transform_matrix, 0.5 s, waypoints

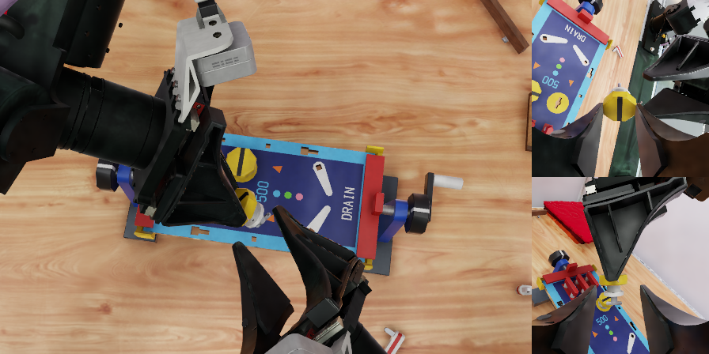R 214 5 272, 73 67 13, 54 -69 48, 45. L 253 31 263, -14 -85 -51, -78 -22 58, 32. Camera 148 -1 755, 24 0 -97, 0 -100 0
right matrix: -0.408 0.543 0.734 0.214 0.283 -0.689 0.667 0.005 0.868 0.480 0.127 0.272; gripper: 0.045
left matrix: 0.610 -0.780 -0.141 0.253 -0.481 -0.224 -0.847 0.031 0.629 0.585 -0.512 0.263; gripper: 0.032

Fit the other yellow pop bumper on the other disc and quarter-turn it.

right matrix: -0.389 0.540 0.746 0.154 0.340 -0.669 0.661 -0.037 0.856 0.511 0.076 0.297; gripper: 0.046
left matrix: 0.553 -0.821 -0.146 0.254 -0.539 -0.218 -0.814 0.031 0.636 0.528 -0.563 0.260; gripper: 0.000
